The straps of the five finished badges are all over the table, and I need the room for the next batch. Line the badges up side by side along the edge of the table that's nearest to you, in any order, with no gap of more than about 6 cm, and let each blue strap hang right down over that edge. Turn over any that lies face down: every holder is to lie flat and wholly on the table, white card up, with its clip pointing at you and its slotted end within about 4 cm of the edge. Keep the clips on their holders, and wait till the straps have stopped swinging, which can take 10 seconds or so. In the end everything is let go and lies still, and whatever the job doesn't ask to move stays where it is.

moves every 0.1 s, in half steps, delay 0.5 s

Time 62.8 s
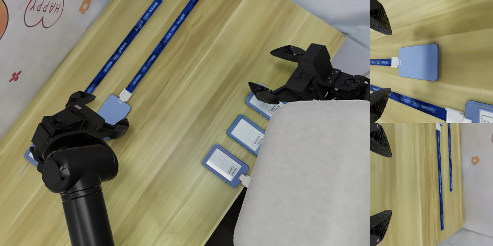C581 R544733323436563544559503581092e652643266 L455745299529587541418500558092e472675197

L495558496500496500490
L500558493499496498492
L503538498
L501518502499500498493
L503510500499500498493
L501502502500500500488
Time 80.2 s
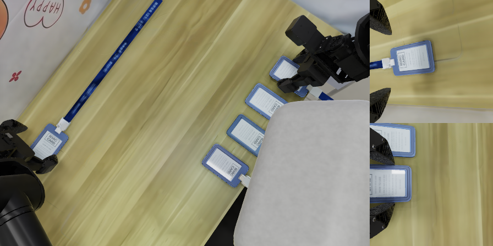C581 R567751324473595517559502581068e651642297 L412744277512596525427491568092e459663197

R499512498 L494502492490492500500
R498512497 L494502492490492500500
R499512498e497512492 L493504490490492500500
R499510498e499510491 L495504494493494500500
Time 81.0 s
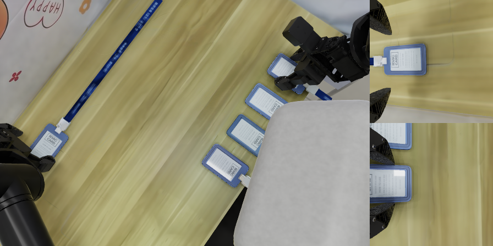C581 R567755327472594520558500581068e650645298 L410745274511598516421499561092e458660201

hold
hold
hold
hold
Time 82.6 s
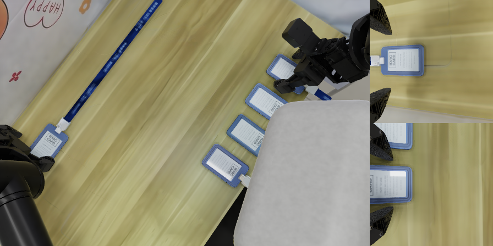C581 R567756327473594520558500581082e650646297 L409745273510599514420500559092e457659202

hold
hold
hold
hold
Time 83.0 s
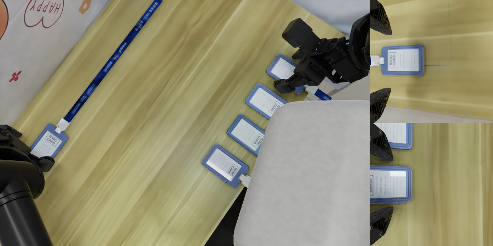C581 R567756327473594520558500581082e650646297 L409745273510599514420500559092e457659202

hold
hold
hold
hold
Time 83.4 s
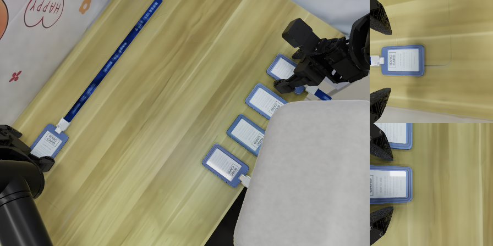C581 R567756327473594520558500581082e650646297 L409745273510599514420500559092e457659202

hold
hold
hold
hold
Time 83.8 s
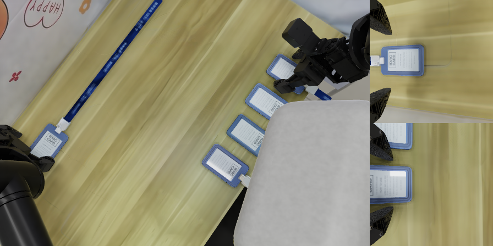C581 R567756327473594520558500581082e650646297 L409745273510599514420500559092e457659202

hold
hold
hold
hold
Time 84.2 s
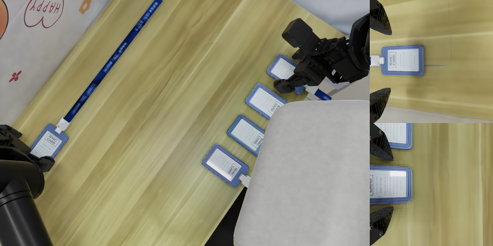C581 R567756327473594520558500581082e650646297 L409745273510599514420500559092e457659202

hold
hold
hold
hold
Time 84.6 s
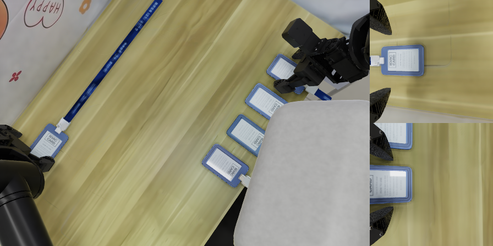C581 R567756327473594520558500581082e650646297 L409745273510599514420500559092e457659202

hold
hold
hold
hold
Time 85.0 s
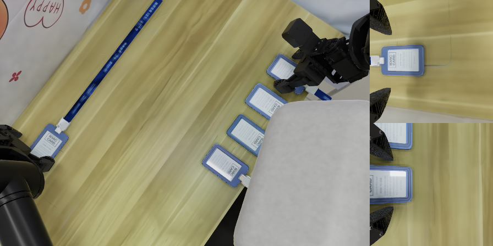C581 R567756327472594520558500581082e650646297 L409745273510599514420500559092e457659203

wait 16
L500530497500498500490
L500560493500494500490
L507552492499496498492
L511536495
L506526501
L504520499499500498493
L503512500499500498493
L502504503502500499488
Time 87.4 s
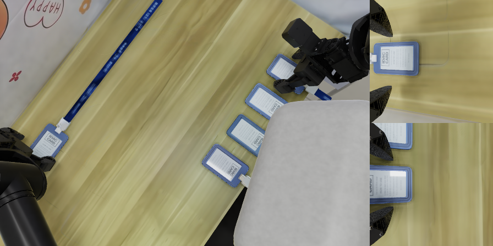C581 R567756327472594520558500581082e650646297 L408751273509599514418499557085e458659205

L502504503502500499491
L503502500500500500481
L503502500500500500485
L504504499500500500489
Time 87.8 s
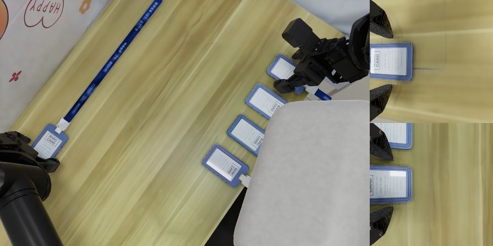C581 R567756327472594520558500581082e650646297 L409756272510599514418500557080e459660207

L503504498499500498490
L503504498499500498490
L503488498
L503472498
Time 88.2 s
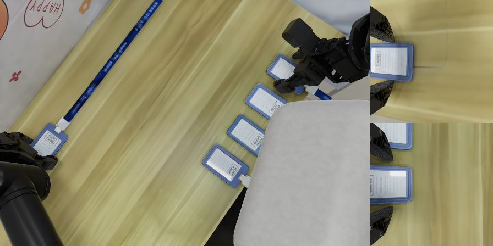C581 R567756327472594520558500581082e650646297 L409756273510598515418500557068e459659208

L500446500
L497430502
L496452505
L496482505
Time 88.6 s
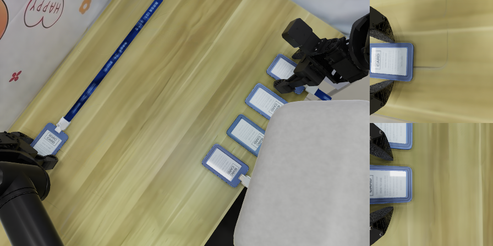C581 R567756327472594520558500581082e650646297 L409755273510598514418500557068e459659207

L498496501
hold
hold
hold
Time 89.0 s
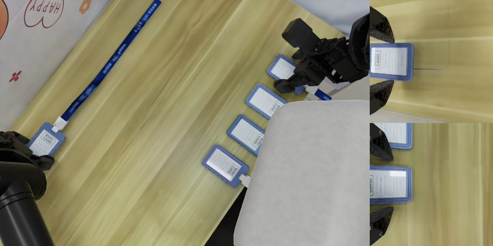C581 R567756327472594520558500581082e650646297 L409746272511598514418501557068e457659202

hold
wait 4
R494476502501500502500 L525504517503508500490
R489450505502500503500 L551506532506516501490
R489452508 L552510531506516501490
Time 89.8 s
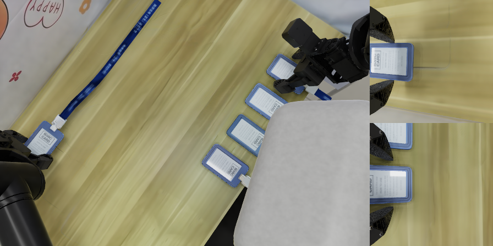C581 R567756327472594520558500581082e650646296 L409745273510598514418500557068e457659201

R480460517508498504500 L553510528507516500490
R466458525512496506500 L560508531507518500490
R457452526514496509500 L570506535506522498490
R470468520508496507500e499506496 L549506523504516499490
R476468518506498505510 L550504521504514499490
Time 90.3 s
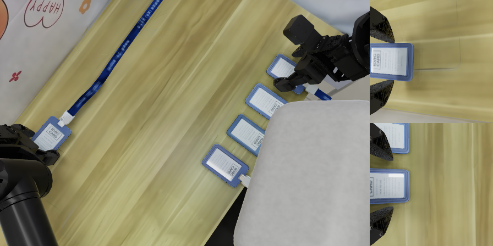C581 R565750327471594520558500581082e651644296 L415745277511598516422498562068e458661200

R474460522508498507510 L562504524505518496490
R467452522509498509508 L576504529505520496490
R479470515506498505500 L554502520503514498490
R490488507 L556502516505514496490e500500493
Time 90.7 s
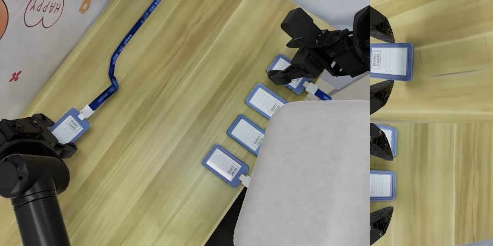C581 R559742330466591526556497583082e651643296 L425746282513597519429496571068e460664199

R498498504 L565500517505516496490e500502493
L574498520505520496490
L552500514503514498490
L557502510503514498490
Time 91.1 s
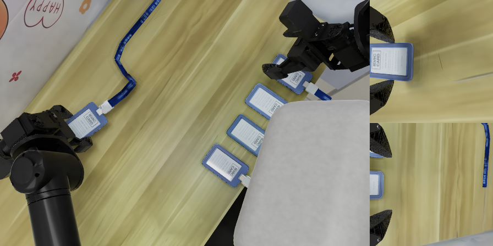C581 R554735334462588529555496583091e651643296 L436746287516596521437494578068e461666198

L567498510505516496490
L581498513505520494490
L555500507504514495490
L556498506504514495490
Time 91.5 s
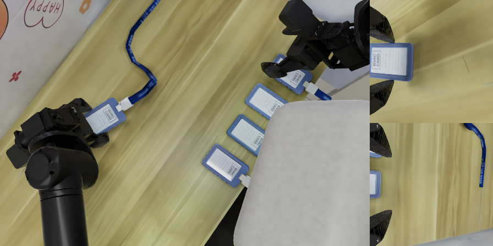C581 R553734334462587530555496583092e651643296 L447746290521595522446492584068e462666197

L568496505504516495490
L582496504504518492490
L560498504504512495490
L558496502504514495490
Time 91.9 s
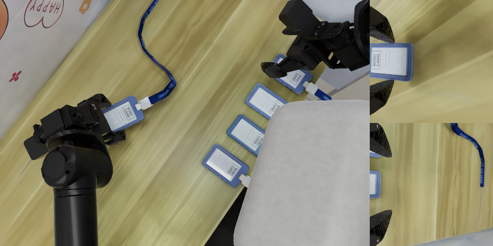C581 R553734334462587530555496583092e651643296 L458745292524594522454491588068e463668196

L570494501505516494490
L583492499504518492490
L559496499502512493490
L558492497504512495490
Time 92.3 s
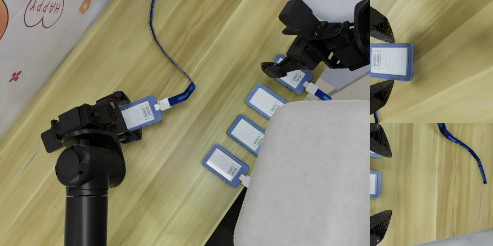C581 R553734334462587530555495583092e651643296 L471744293530593522463490592068e465670195

L567490493505514494490
L583490491504518492490
L554496493501512494490
L557492493502512493490
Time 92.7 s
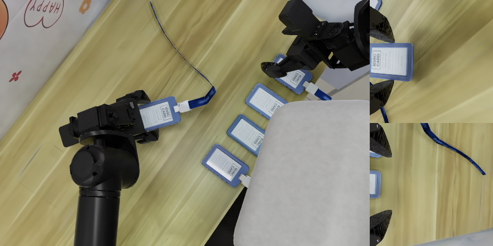C581 R553734335461587530555495583092e651643296 L483743293536591522472488595068e466672195

L569488489504514492490e502502496
L583486484504518492490e504504495
L553492488502512496490
L551490488502510493490
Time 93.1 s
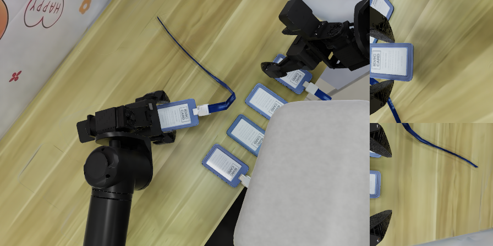C581 R553734335461587530555495583092e651643296 L494741292541589521480487597068e468673194

L565488484504514492490
L581486478503518490490
L555490484502512493490
L555488484502510493490
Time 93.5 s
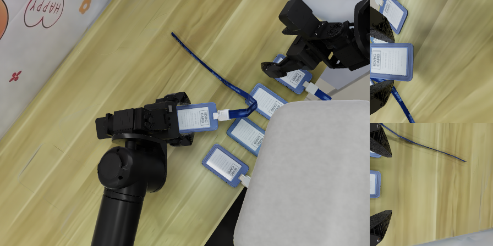C581 R553734335461587530555495583092e651643296 L506738291546587519488485598068e469674193

L565486480502512493490
L577484473503516490490
L554490483502512493490
L552490479502512493490
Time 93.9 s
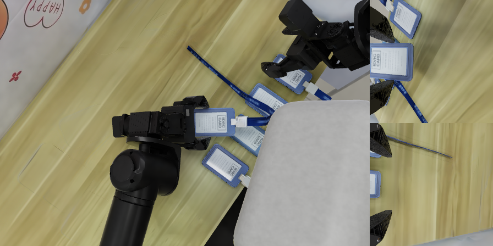C581 R553734335461587530555495583092e651643296 L517736288551584516496483599068e470675193

L563486474502514493490
L577484466501516492490
L553488478501512494490
L551490475502512493490
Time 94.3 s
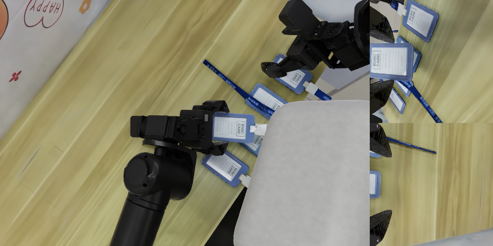C581 R553734335461587530555495583092e651643296 L528733284556582514503481598068e472677192

L559488469504514492490e500502497
L572486460503516490490e505504496
Re501494509 L546490471501512494490
Re500494510 L544490468500512493490
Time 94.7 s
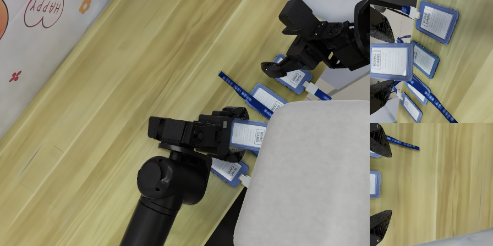C581 R553734335461587530555495583092e651643296 L539731279561579510511480597068e474678191

R505502496 L555488460500516490490
L567486449499518488490
L546490464500512493490
L527500456500516497490
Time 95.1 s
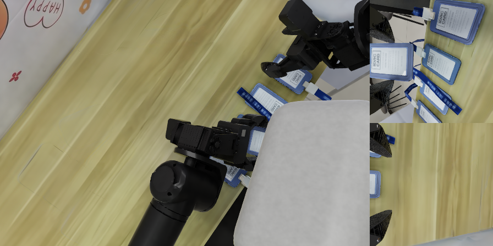C581 R553734335461587530555495583092e651643296 L550729274565576506518477596068e475679191

L517512438498522501490
L511516440500520503490
L482528461503512510490e474482494
L456540473504508519490e465476496
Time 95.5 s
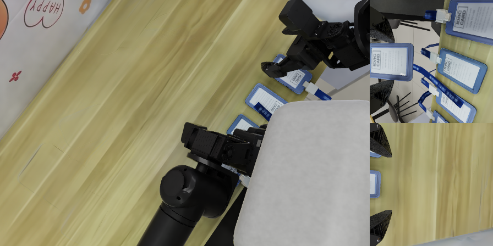C581 R553734335461587530555495584092e651643297 L559727267569573500526476594068e476680189

L441546476503506525490
L465528483501504514490
L462526486502504513490
L447532485504504519490e468474496
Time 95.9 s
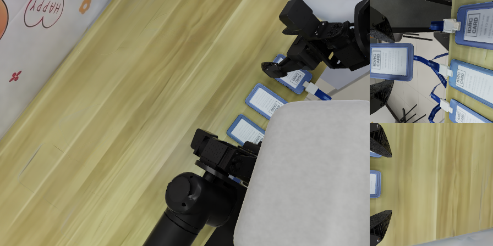C581 R553734335462587530555495583092e651642297 L561729257567573492537476590068e475679187

L436538480504504522490e464468494
L458524486501504514490
L457520485499504513490
L444524484503504518490
